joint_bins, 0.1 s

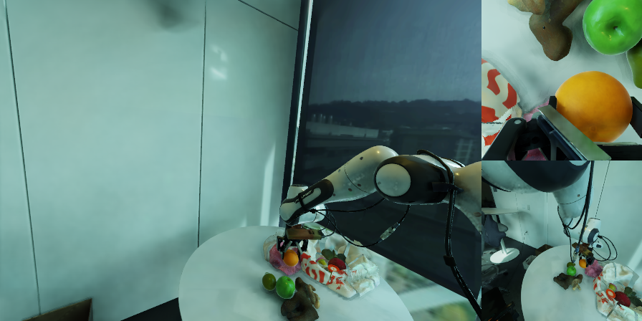R joints 0 43 2 -91 -2 135 17, 696 21 127, 0 0 -100, 25 97 0, 71. Camera 0 533 684, 94 -32 -14, -31 -95 7

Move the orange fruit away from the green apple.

128 128 128 128 128 128 128 91
